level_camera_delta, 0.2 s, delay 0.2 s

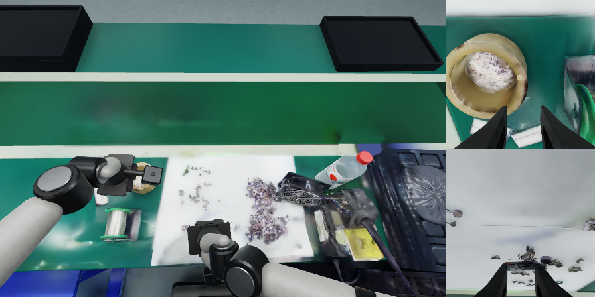R -24 610 49, -4 92 40, -99 0 -10, 21. L -247 565 155, 0 100 0, -5 0 -100, 26. Camera 666, 2 90 43, 100 -2 0

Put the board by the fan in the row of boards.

R478521495499500500496 L500500500500500500499
